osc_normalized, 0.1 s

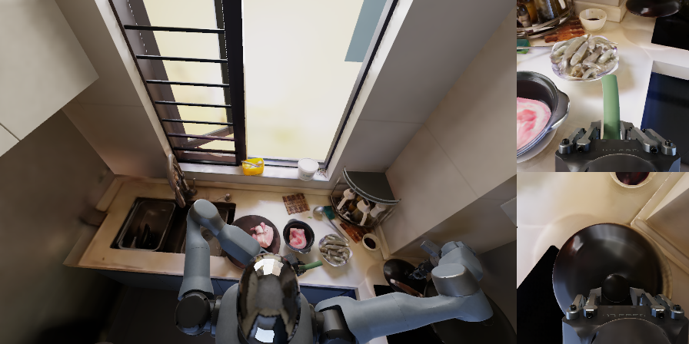R 269 -744 332, -2 3 -100, 64 -77 -4, 41. L 263 -210 321, 22 -66 -72, -95 -32 0, 28. Camera -56 25 1433, 64 4 -76, 8 -100 2

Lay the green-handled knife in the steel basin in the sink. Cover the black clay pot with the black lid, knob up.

[0.000, 0.000, 0.000, 0.000, 0.000, 0.000, 0.61, 0.001, -0.001, 0.002, 0.000, 0.000, 0.000, 0.92]
